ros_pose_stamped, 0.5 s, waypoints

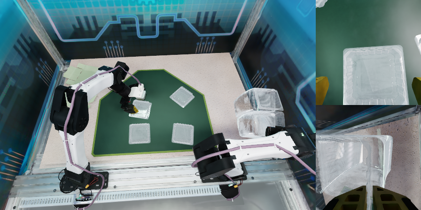R 110 -469 170, 59 -25 -77, -78 10 -62, 5. L 350 63 86, -11 -57 -82, -96 29 -7, 92. Camera -136 -6 824, 53 -3 -85, -6 -100 0
right_pose: {position: {x: 0.1095, y: -0.4690, z: 0.1701}, orientation: {x: -0.601, y: 0.724, z: -0.301, w: 0.155}}
right_gripper: {position: 0.0046}
left_pose: {position: {x: 0.3497, y: 0.0635, z: 0.0857}, orientation: {x: 0.560, y: -0.771, z: 0.208, w: 0.220}}
left_gripper: {position: 0.0918}

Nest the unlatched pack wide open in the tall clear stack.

right_pose: {position: {x: 0.1075, y: -0.4689, z: 0.1681}, orientation: {x: -0.601, y: 0.729, z: -0.293, w: 0.149}}
right_gripper: {position: 0.0000}
left_pose: {position: {x: 0.3502, y: 0.0635, z: 0.0859}, orientation: {x: 0.564, y: -0.768, z: 0.207, w: 0.222}}
left_gripper: {position: 0.0930}
